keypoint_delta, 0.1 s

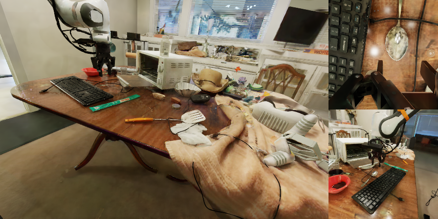R -321 211 801, -1 100 -1, 48 1 87, 59. Camera 294, 4 45 89, 100 -9 0

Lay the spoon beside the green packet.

R484535507497501498505500504
